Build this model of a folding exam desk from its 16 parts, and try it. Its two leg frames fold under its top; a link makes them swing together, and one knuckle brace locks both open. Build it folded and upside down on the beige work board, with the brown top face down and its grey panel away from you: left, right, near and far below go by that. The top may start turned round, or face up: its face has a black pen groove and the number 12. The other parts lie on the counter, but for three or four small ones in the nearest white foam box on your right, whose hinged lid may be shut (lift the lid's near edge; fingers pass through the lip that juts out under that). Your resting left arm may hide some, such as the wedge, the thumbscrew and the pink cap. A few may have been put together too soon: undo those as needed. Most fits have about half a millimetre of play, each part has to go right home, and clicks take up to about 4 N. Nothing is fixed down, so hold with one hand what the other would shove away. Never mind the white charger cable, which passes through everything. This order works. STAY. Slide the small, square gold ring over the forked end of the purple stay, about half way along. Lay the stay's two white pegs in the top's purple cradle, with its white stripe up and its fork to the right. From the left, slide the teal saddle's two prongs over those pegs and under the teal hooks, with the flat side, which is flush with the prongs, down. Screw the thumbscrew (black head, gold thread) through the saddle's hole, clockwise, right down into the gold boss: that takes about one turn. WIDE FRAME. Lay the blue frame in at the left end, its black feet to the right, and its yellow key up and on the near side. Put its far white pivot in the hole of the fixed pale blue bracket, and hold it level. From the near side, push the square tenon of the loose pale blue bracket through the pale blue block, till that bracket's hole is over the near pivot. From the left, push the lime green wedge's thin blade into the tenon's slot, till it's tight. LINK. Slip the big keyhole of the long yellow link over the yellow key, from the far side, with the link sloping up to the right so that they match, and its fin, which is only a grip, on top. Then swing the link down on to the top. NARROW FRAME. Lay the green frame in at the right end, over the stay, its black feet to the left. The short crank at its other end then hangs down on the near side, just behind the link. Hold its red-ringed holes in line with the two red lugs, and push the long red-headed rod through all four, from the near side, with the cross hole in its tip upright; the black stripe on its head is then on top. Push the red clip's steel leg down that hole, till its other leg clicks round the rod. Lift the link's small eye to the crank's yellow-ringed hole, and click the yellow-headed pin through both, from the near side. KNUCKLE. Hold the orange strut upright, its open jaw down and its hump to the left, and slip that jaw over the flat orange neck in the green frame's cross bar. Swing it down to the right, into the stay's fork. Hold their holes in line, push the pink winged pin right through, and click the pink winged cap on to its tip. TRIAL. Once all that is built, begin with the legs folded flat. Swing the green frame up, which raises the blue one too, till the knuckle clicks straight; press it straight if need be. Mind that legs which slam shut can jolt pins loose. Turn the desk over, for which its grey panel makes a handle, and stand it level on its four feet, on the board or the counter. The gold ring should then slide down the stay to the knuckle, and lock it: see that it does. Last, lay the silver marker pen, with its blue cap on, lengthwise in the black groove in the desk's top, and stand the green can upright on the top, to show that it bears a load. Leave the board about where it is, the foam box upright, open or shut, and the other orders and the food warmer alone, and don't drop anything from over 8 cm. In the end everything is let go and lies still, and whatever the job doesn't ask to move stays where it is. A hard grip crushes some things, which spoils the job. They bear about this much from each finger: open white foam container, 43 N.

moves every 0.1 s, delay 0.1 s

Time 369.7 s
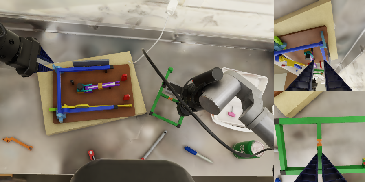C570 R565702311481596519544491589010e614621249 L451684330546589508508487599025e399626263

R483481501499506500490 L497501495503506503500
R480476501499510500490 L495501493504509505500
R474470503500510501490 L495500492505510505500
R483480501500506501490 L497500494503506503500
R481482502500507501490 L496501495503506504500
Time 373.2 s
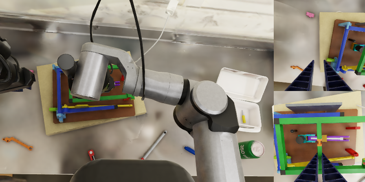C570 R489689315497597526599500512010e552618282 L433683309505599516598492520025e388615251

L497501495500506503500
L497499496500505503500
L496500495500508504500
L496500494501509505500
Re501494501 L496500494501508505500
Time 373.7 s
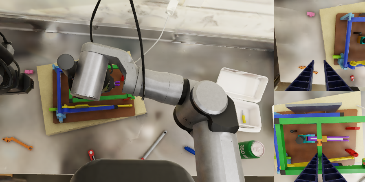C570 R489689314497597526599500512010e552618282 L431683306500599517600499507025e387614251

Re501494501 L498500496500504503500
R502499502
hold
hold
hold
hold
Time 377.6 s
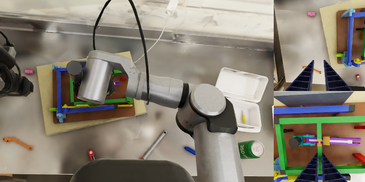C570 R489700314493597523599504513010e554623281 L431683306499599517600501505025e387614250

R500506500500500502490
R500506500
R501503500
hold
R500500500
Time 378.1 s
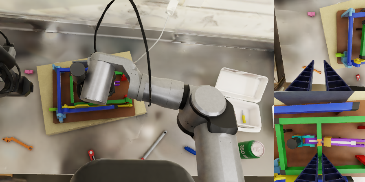C570 R489702314491597524599506513010e555624281 L431683306499599517600501505025e388615252

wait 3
R500500500500500500514 L512502506499493497500
R500500500500500500514 L525504511499485494500
R500500500500500500511 L530505514499483492500
L529505513498483493500
R501485497 L528505513498483493500
R503471494 L528504513498483493500
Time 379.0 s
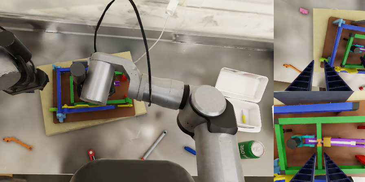C570 R489700313492597523599506513022e556623281 L446685311506599514593489535025e394620259

R501476496 L517503509499489496500
R507482489497505501500 L515502508499491497500
R516480481494510502500 L519503509498488496500e511500512
R514480484496508502500 L519503508498490496500e510499511
R516490480496506502500 L516503508498490496500
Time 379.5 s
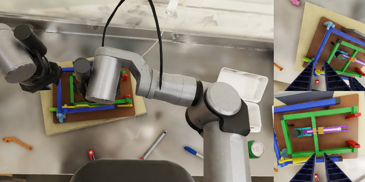C570 R494689307491598519600508502022e562619281 L456687315510599513582484554025e400623264

R521498474495507502500 L518503508498489496500
R525501471495508502500 L519503509498489496500
R515500480497505501500 L512502506499493497500
R515499481497504501500 L511502506498493497500
R520499476496507501500 L516503508497490496500
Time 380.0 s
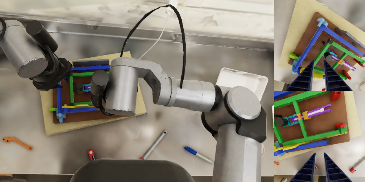C570 R504688294490599513599511487022e574620279 L465688319515598511569481570025e406626269

R525500472495508501500 L519503509498489496500
R516499480497505501500 L512502506499492498500
R516499481497505500500 L512502506498493498500
R520499475495507501500 L516502508497490496500
R524500472495508501500 L518503509497489496500
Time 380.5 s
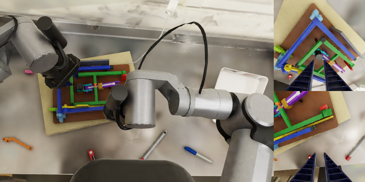C570 R513688284490599507596511475022e584620276 L472690321518598510557481580025e411628271

R516500481497505501500e518495493 L512502506499493497500
R515500481497504500500e517494492 L512502506498493497500
R521500476496507500500 L515503508497490497500
R524500471495508500500 L519502510497489496500
R516499481497505500500 L512502506498493498500
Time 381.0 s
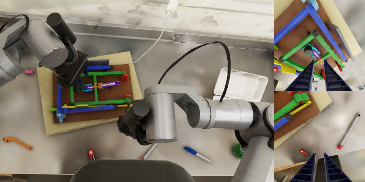C570 R523689271490599502592510462022e595619270 L481691325522597509541483589025e418630274

R515500481497505500500 L512502506498492498500
R520501475495508501500 L516502508497490497500
R524502471495508500500 L519503509496489496500
R516501481497505500500 L511502506498492497500
R511513485496505500500 L512502507498492497500
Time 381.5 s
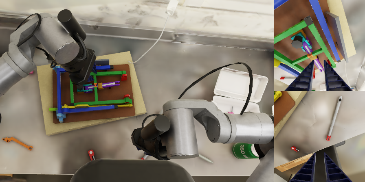C570 R531689260489599496587507451022e604619262 L488692328526596507526486595025e425631277

R512524485495508500500 L517503509497490497500
R515529482494509499500 L521502509496489496500
R509532488495509499500 L519502509496489496500
R503532494495508499500 L516502509496490497500
R501528497495506499500 L514502508497491497500
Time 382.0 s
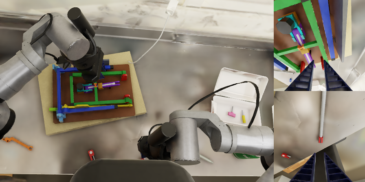C570 R535705255489599489578502438022e609625256 L498694332530595506506492600025e432632278

R501522499496505499500e499518494 L511501507498492497500
R501515499498504499500e499514495 L507501505498495498500
R500506500 L508500505498495498500
L510501505498494498500
L510501505498495498500
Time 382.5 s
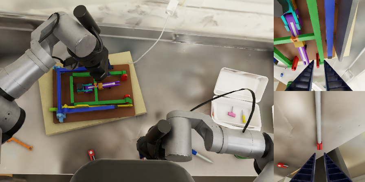C570 R535710255489599487575500434022e608630254 L503695333532595505496496600025e437632279

L507500505498496499500
L506500504498496499500
L507500503498496498500
L507501504499496498500
L506500504499496499500
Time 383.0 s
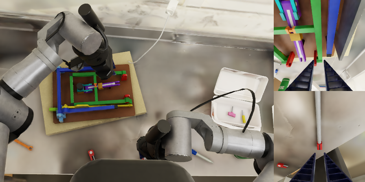C570 R535710255489599487575500434022e608630254 L507695335534594504488500599025e441632280

L503500502
hold
hold
hold
R499507499500500501506
R499513499500500501506
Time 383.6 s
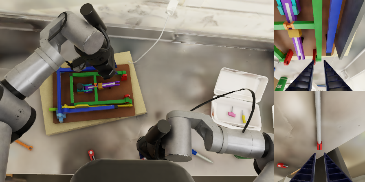C570 R535712255488599487575500434026e608631254 L507695335534594504487500599025e442632280

R499514497
R499509498
R499508498
R499508499
R500508498
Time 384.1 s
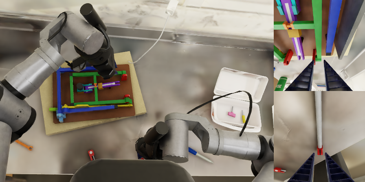C570 R534716254488598487575500434027e607633253 L507695335534594504487500599025e442632280

R500508498
R499505498
R499504499
R500504499
R500503499
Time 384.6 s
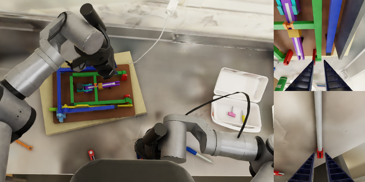C570 R534718254488598487575500434027e607635253 L507695335534594504487500599025e442632280

hold
hold
hold
R500501499500500500472
R500501499500500500472
R500500499500500500485
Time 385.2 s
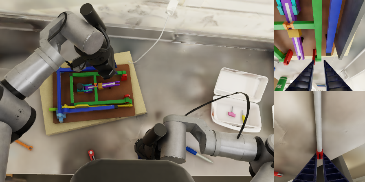C570 R534719254488598487575500434014e607635253 L507695335534594504487500599025e442632280

R500500500500500500486
R500500500500500500486
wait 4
L502505501500500499495
L504510501500500499495
L505511500
L505509499
L504508500
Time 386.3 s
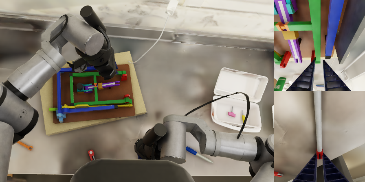C570 R534719254488598487575500434014e607635253 L508699336535594505486500599021e443633280

L504507499
L503507499
L504507499
L503506499
L502503499
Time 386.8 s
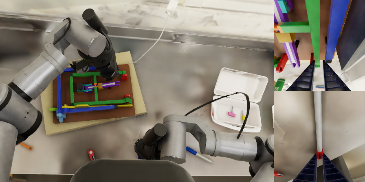C570 R534719254488598487575500434014e607635253 L510702336535594505486500599021e445634280

L501501499
L502501498
L502501498
hold
hold
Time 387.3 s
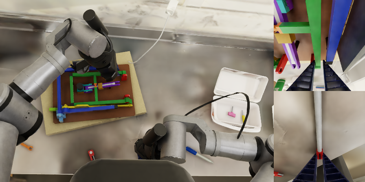C570 R534719254488598487575500434015e607635253 L510702336535594504487500599021e445634279

hold
L500500500501500500479
L500500500501500500479
L499500501500500500488
L499500501500500500488
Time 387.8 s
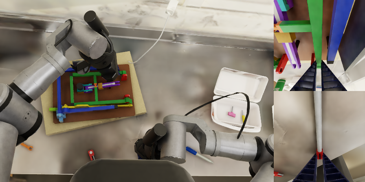C570 R534719254488598487575500434015e607635253 L510702336535594505487500599012e445634279

L499500501500500500488
hold
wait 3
R500486500
R500471500
R496474506501492500490
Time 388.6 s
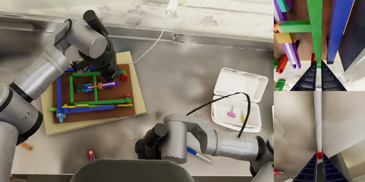C570 R534712254489598486577500436015e605633256 L510702336535594505487500599012e445634279

R492484510502483500490
R490489512502481500490
R491490512502482500490
R491490511501482499490
R491490510501482499490
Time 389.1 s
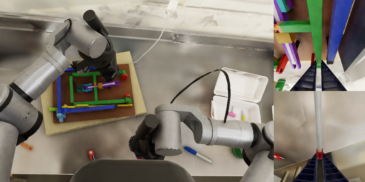C570 R530707258494599485593500462014e600630263 L510702336535594505487500599012e445634279

R491490511501482500490
R492490511500481500490
R491490511500482500490
R491490511500482500490
R491490511500482500490
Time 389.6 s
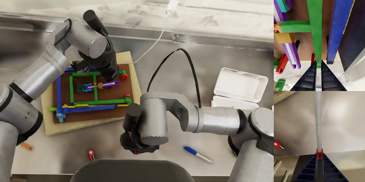C570 R526702263499599484600501497014e590628270 L510702336535594505487500599012e445634279

R491490511500482499490
R495494507500490499490
R498498503e497494503
Re501495501
hold
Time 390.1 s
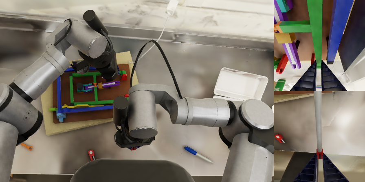C570 R524700265502599484599500513015e585626274 L510702336535594505487500599012e445634279

hold
hold
L501497499
L501494499
L502492500
L502491500
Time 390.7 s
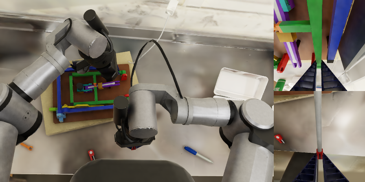C570 R524700265502599484599500512015e585626274 L510700336535594505487500599012e445634280

L502494500
L502497500
L501498500
L501498499
L501499499
hold
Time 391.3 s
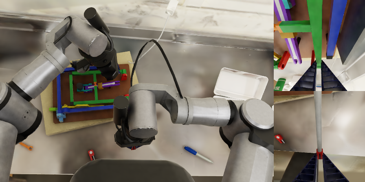C570 R524699265502599484599500512015e585626274 L510699336535594505487500599012e445633280

hold
hold
L501499500
L501499500499499500490
hold
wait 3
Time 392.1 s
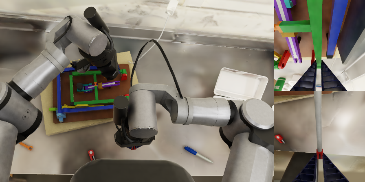C570 R524699266502599484599500513015e585625274 L510699336535594504486501599012e445633280

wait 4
R501500501
R502500502500499500490
R501500504
R500500506e500491502
R499500505e500490503
R501500503
hold
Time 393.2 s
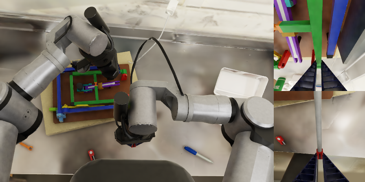C570 R524699268502599484599500513015e584623275 L510699336535594504486501599012e446633280

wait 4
R500500499
R499500499
R499500501
R499500502
R499500505
R498500506
R498500506e498493502
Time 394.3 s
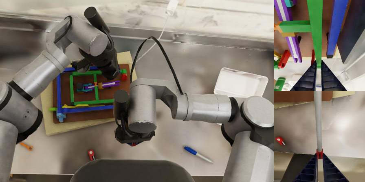C570 R524699269502599484599500513015e584622275 L510699336535594504486501599012e446633280

R498500506e498492502
R499500508
R499500505
R499500505
R498500506
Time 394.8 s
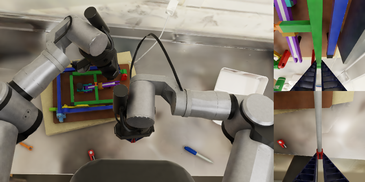C570 R524699272502599484599500513015e583621276 L510699336535594504486501599012e446633280

R498500505
R499500505
R499500506
R499500506
R498500507
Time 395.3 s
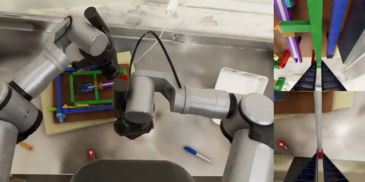C570 R523700275502599484599500513015e582621276 L510699336535594504486501599012e446633280

R498500508
R499499506
R499499502
hold
hold
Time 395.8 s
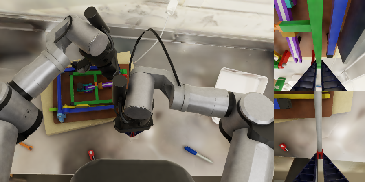C570 R523699277503599484599500513015e581620277 L510699336535594504486501599012e446633280

hold
R498500509
R497500517
R496500520
R496500519
R497500517
R497500514
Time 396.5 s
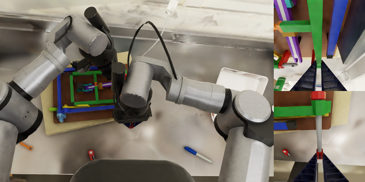C570 R522699286502599484599500513015e578620278 L511699336535594504486501599012e446633280

R498500511
R499500506
R499500504
R499501506e497494502
R499501507e497493502
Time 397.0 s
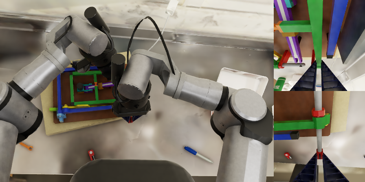C570 R521699290502599484599500513015e576620279 L510699336535594504486501599012e446633280

R499501507
R499501506
R499500504
hold
hold
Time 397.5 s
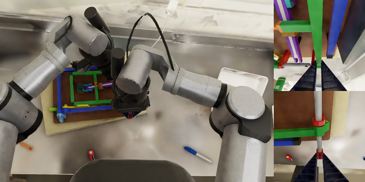C570 R521699293502599484599500513015e574618279 L510699336535594504486501599012e446633280

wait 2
R501500500
R501500501
R500500503
R500500505
R500500506
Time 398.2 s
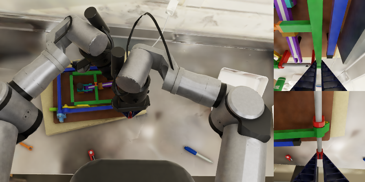C570 R521699294502599484599500513015e573618280 L510699336535594504486501599012e446633280

R499500506
R499500506
R499500508
R499500507
R499500507
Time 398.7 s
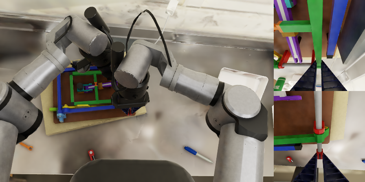C570 R520699297503599484599500513015e571618280 L510699336535594504486501599012e446633280

R499500507
R500500506e497494501
R500500506e497494501
R499501508
R499501507
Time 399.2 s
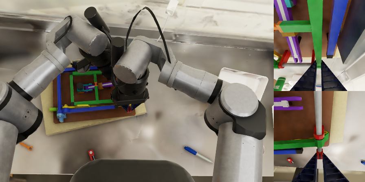C570 R520699300502599484599500513015e569617281 L510699336535594504486501599012e446633280

R499500507
R499500507
R500500506
R500500506
R500500504
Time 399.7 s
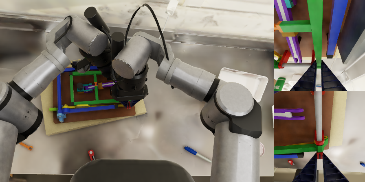C570 R519699303502599484599500513015e567617281 L510699336535594504486501599012e446633280

R500500502
hold
hold
R501500501500500500514
R501500501500500500514
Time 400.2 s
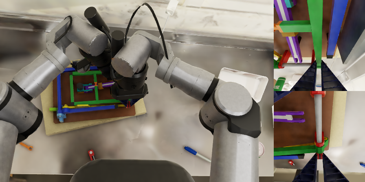C570 R519699303502599484599500513021e566617281 L510699336535594504486501599012e446633280

R500500500500500500512
hold
hold
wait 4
R503486502
R506472504
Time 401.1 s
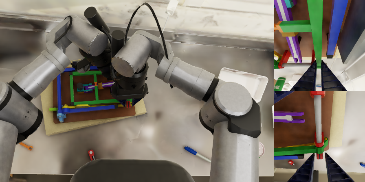C570 R520696304503599483599500513028e570615280 L511699336535594504486501599012e446633280

R518478505502501501500
R530493501503501501500
R537500497502501500500
R522500498
R521501499502500500500
